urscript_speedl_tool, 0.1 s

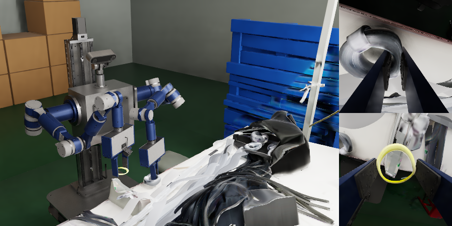R -199 704 1262, 0 100 0, -49 0 -87, 59. L -68 840 1436, 7 100 -3, 47 -1 88, 11. Base. Camera 869, 0 34 94, 100 0 0

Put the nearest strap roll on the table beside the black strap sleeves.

speedl(in_tool([0.000, 0.000, 0.000, 0.00, 0.00, 0.00]), a=5) # right
rq_move(97) # right
speedl(in_tool([0.004, -0.002, 0.004, 0.00, 0.00, 0.00]), a=5) # left
rq_move(255) # left
set_base([0.000, 0.000, 0.00])
